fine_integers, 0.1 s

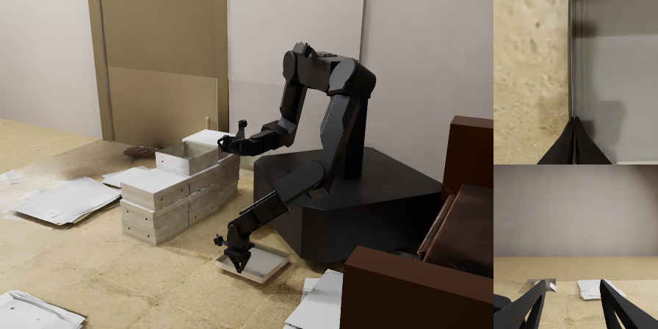R 376 -57 415, 73 57 38, 61 -79 1, 58. L 422 227 38, 0 1 -100, -81 -58 -1, 1. Camera 905 1623 972, -32 -88 -34, -94 34 0
37575,-5690,41451,-14220,-4923,-21249,5780,42194,22693,3814,-27881,14267,48,130

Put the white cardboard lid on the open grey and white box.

37580,-5707,41457,-14215,-4900,-21247,5789,44468,22703,5943,-28166,14227,-580,0
